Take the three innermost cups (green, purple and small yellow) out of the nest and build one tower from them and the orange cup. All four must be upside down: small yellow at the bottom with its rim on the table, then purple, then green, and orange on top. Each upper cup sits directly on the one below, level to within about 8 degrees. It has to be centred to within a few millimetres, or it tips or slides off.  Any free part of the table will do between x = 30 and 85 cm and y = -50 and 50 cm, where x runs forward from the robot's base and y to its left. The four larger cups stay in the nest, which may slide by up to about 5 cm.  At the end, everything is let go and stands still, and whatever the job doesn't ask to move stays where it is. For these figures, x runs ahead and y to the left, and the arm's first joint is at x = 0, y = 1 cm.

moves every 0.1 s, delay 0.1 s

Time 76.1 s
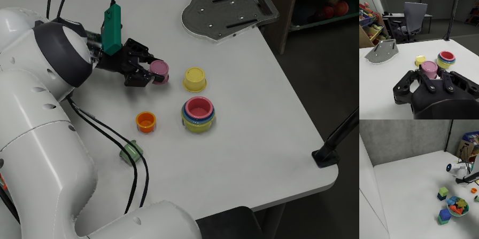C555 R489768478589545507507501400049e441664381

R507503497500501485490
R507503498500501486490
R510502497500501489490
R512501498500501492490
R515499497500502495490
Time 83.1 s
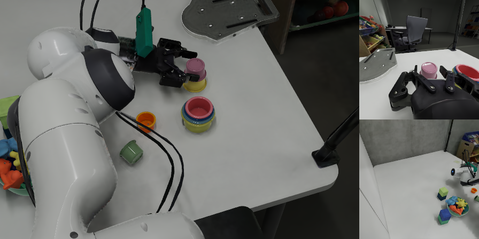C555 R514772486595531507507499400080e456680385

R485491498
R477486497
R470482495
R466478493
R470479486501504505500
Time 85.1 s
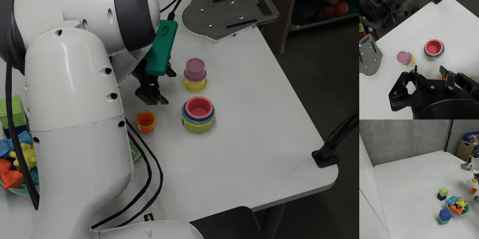C555 R494769462547588508476521405075e468626379

R474491438507512529500
R474490440507512529500
R475489441508511528500
R476488442507510528500
R476488442507509527500
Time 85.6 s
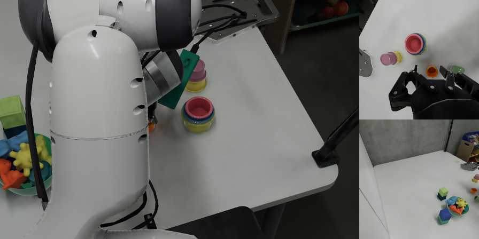C555 R488770446513598515455519413075e483616372

R477488444507509527500
R478488445508509526500
R478488446508509526500
R479492449508509526500
R478496453507508525500
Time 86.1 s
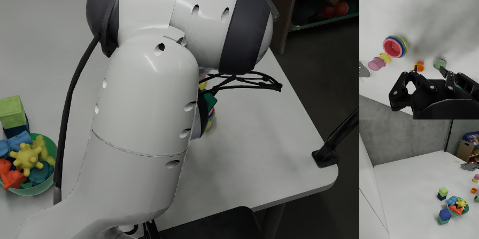C555 R484769433485596525442512420075e502615367

R480499464505505519500
R480505472504503516500
R479508480504502514500
R477508483503502512500
R478508485503501511500
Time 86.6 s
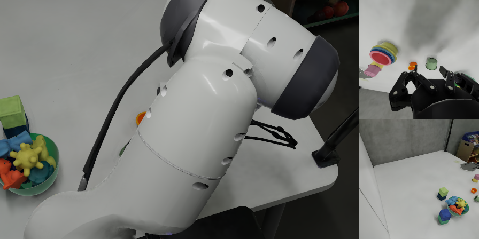C555 R482771424468589534434505425075e521621362

R481504488502501508500
R483503491501500506500
R485503494501499505500e511511498
R485503495501499504500e510511499
R486502495501499504500
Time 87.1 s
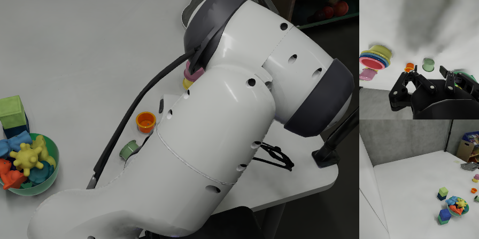C555 R480774422462585537432501427075e527628362

R487502495
R488502495
R489500495
R489499495
R489497495
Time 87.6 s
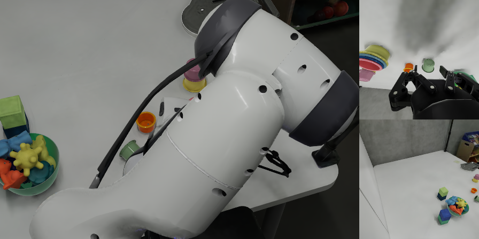C555 R479776423460584537432501426075e530632362

R490497494
R490497494
R490497493
R491497493
R493497493
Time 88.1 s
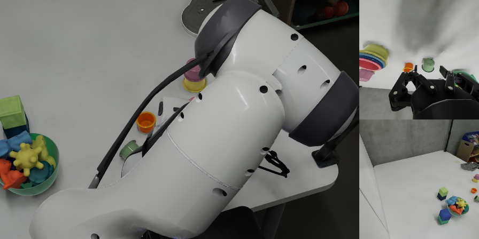C555 R478776423460583537432500426075e530632362

R496498494
R499498496
R500498498
R502498500
R502498500
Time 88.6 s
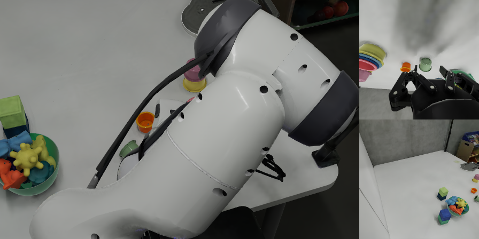C555 R476776421459583537432499426075e530632362

R502498500
R502498500
hold
hold
hold
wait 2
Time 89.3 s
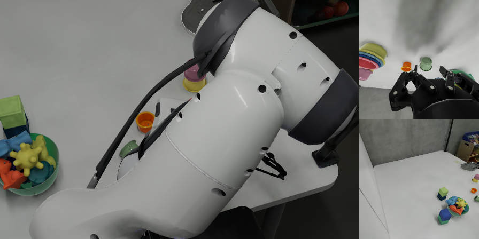C555 R476775421459583537433500426075e529631362

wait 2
R501502500
R501502499
R501502499
R499505501
R497509504
R493516508500501500500
R489523513500502500500
R486529517
R484533520
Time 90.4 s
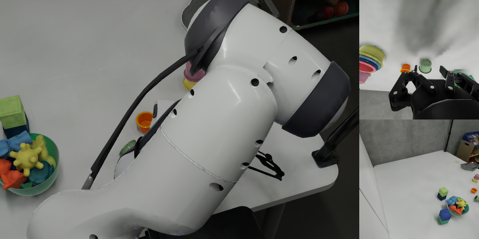C555 R475778421461585535432499427075e527632365

R487530518502501502500
R491525515503501502500
R496518511503501502500
R499513508503501502500e509521502
R499509507503501501460
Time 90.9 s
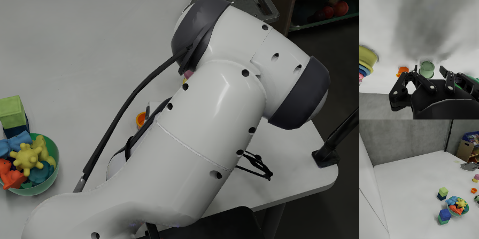C555 R471785425461585535432499427075e524638371

R499506506503500501460
R497505506503500501460e510513498
R496504506503500502460
R496504505503500502460
R497503503502500502460
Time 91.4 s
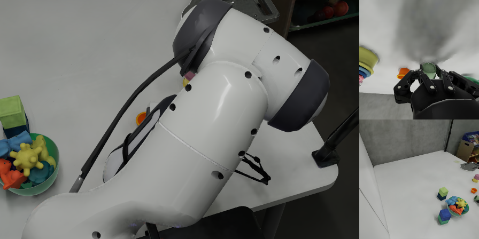C555 R471786426462585536432500427045e524640371

R500500501501501502460
R501497501500500501460
R501488501
R501479501499499498490
R503466504497497493490
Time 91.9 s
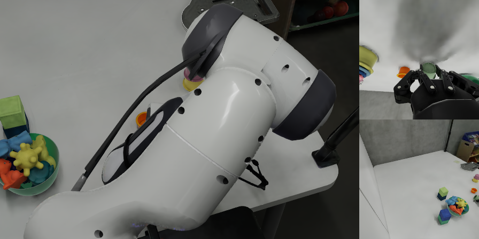C555 R471785427460583538431500428045e526640370

R505456505494495487490
R508446507490492480490
R509438510488491475490
R510439514488490472490
R513443515488492470490
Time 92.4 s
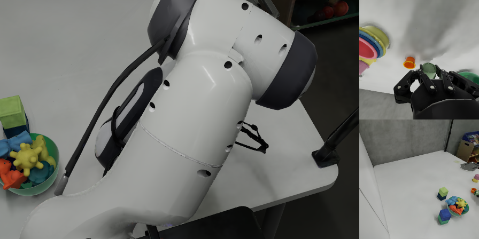C555 R472774433470590531437506422045e513626369

R516457516488493470490
R517469520489494471490
R516480524490494473490
R516488526490495474490
R517493527491494474490
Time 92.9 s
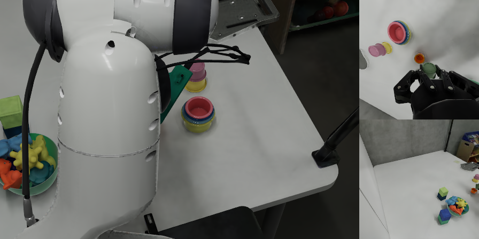C555 R475763441500598517452515413045e482609366

R518495529491494473490
R519497531491494472490
R519499533491494472490
R519499535492493472490
R519498536492493471490
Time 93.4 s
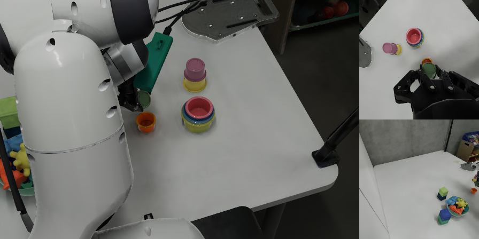C555 R479762449528596507468516407045e466613369

R519497536493493471490
R519496537493493471490
R518494538494493471490
R518493539494493470490
R518492540494492470490
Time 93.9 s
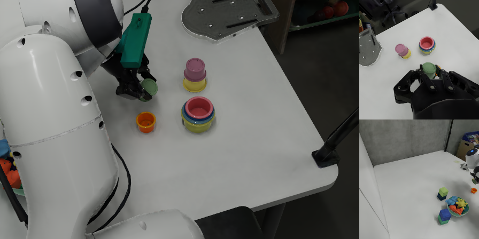C555 R484763459556583502484513402045e455625375

R517492539494492471490
R513492532496494477490
R512491529496495479490
R512489526497495481490
R512486525497495482490
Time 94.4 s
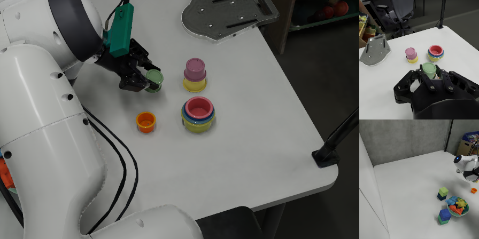C555 R487764468575566502496507400045e447640379

R510486522498496484490
R508486520498496484490
R507485519498496483490
R506485518498495482490
R505485516499496485490
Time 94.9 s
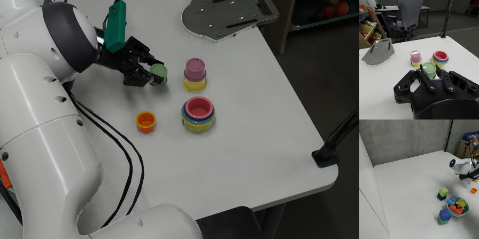C555 R490764473584554503503502400045e445650381

R504486514499497487490
R504485513500498488490
R504483511501499490490
R504483510501499492490
R503483508502500494490
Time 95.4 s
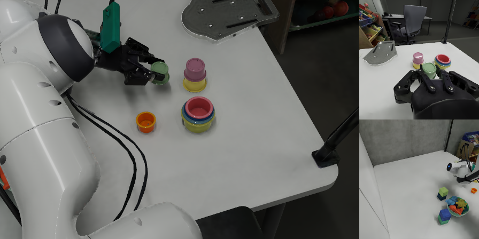C555 R490764476589545505507498400045e443657381

R503483507502500495490
R503483506502500495490
R502483505502500495490
R501486504502500496490
R500491502
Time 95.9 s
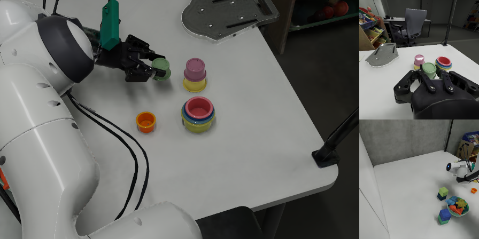C555 R491761478590542506507498400045e442658381

R500496500
hold
hold
hold
hold
hold
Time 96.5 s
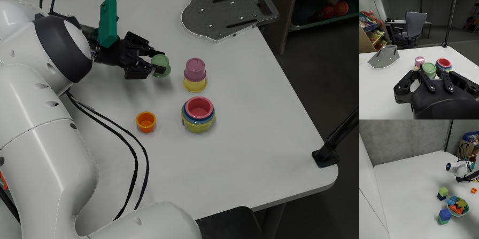C555 R491760478591541506507499400045e442658381

hold
hold
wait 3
R504500501
R507500502
R517500506
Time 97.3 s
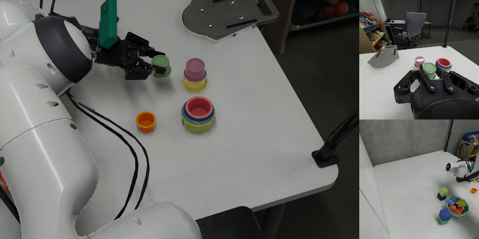C555 R491760478591541506507500400045e442658381

R526501509
R536502514
R539504517499500501490
R534505517
R528505517
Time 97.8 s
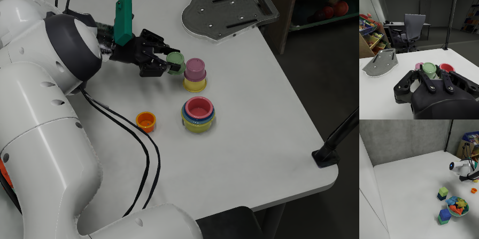C555 R503759480592539504505500400045e446658383

R521505518499497501490
R517504517499497501490
R513504516499497501490
R508504514499497502490
R507505514498497502490
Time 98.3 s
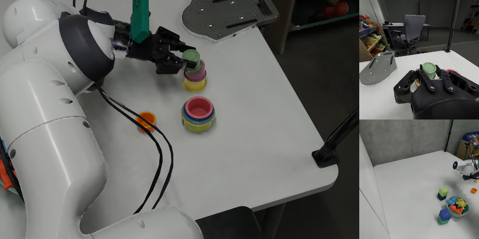C555 R510759482592538504505501400045e450660384

R507505513498497502490
R508505514498498502490
R506505513499498502490
R504507512499498502490
R502509511499497502490
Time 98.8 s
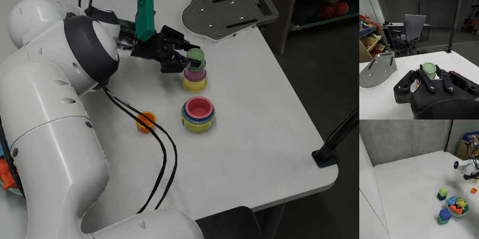C555 R513759483592538504505501400045e451661385

R500510511498497502490
R499509510498497502490
R500507510499498502490
R500506510
R500505510
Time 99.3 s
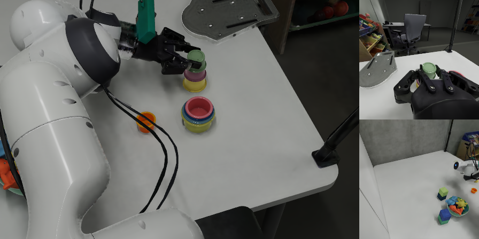C555 R513761483592538505505500400045e452662385

R500504510
R500504509
R500504508
R500504505
R499503502
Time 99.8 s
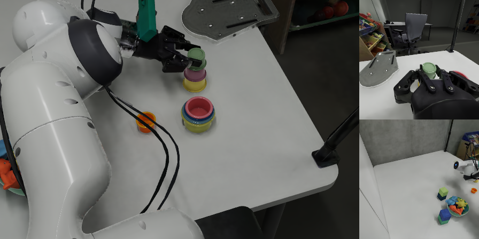C555 R514761486592539506507500400045e452663386

R499503500
R498502499
R498501498
R498501498
R499500498
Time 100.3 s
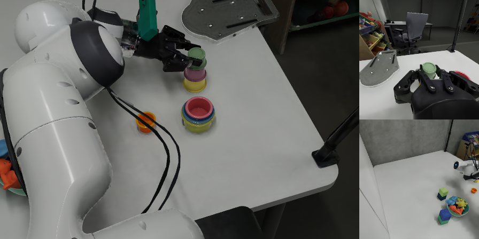C555 R513762486592540506507500400045e453664386

R499500498
hold
hold
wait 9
R500499499500500499536
R500499499500500499536
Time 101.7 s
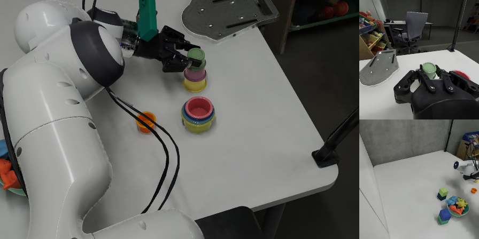C555 R513762486591540506507500400045e453664386

R500499499500500499536
R500499499500500499529
R497497499500500499519
R494495498500500499510
R486489498
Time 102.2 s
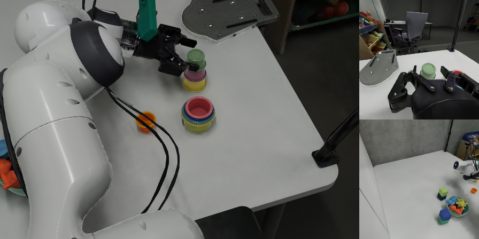C555 R513762486591540506507500400081e453664386

R478483497
R472478496
R470476495500500501500
R474480491500501506500
R480485487500503511500
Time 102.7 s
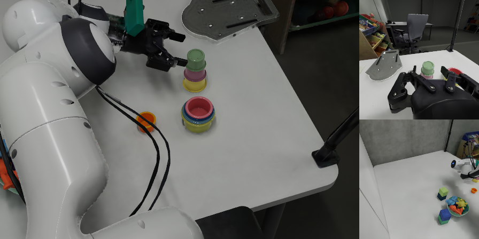C555 R505757487591540507508501400082e450661384

R487492481500504517500
R491497478501505523500
R492503474502505527500
R493506470502505530500
R491508467502505531460
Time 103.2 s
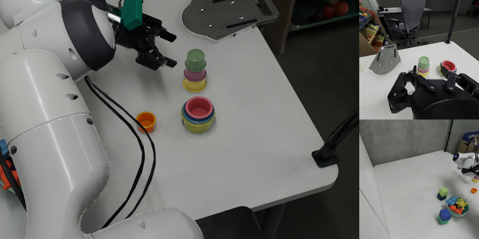C555 R499756482579561503501504400082e453646383

R489510465503504531460
R487511464503504530460
R487512464503504530460
R487512464503505530460
R487512465503505530460
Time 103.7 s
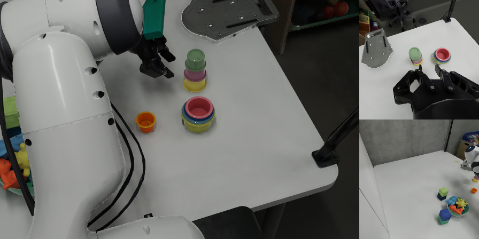C555 R495761472553585502493506400039e464631380

R488511466503505529461
R488511467504504529471
R489510467504504528481
R489510467504505528491
R490510468504505528500
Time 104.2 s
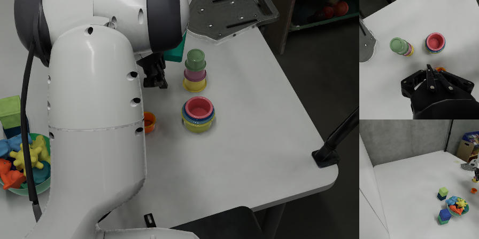C555 R489767462519598502485505401000e480623377

R490510469504505528500
R491509470505505527500
R492508472505505526500
R496505479504504519500
R496507483504504518500
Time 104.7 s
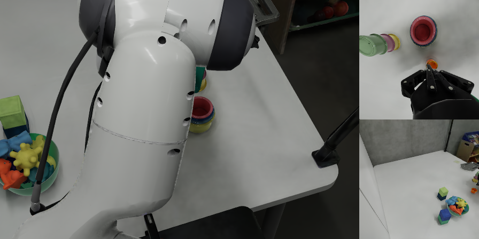C555 R485771453488599505478502402000e498621373

R495509487504504517500
R493511490503503516500
R496514493503503513500
R497515496503503510500
R496516498503503508500
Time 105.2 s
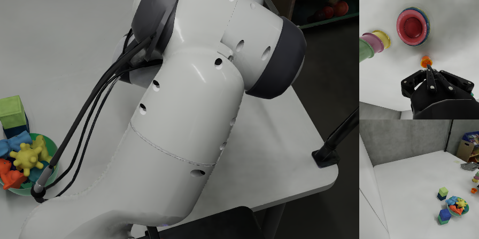C555 R484771448469595507475499403000e513623369

R496514499502502506500
R497513500502502503500
R499513502
R500511503
R501509503
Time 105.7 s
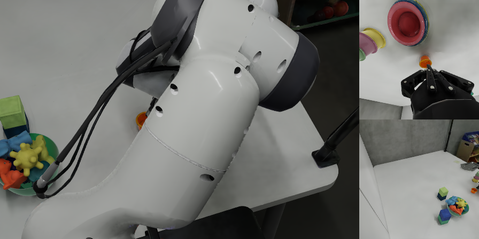C555 R482774447464593508474499403000e517627369

R503508503
R503508503
R504507503
R503507502
R504506501
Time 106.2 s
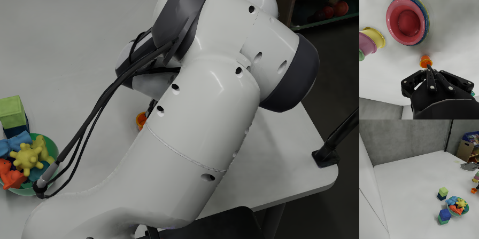C555 R481775448464593510473499404000e518628369

R504505501
R504503501
R502501501
hold
hold
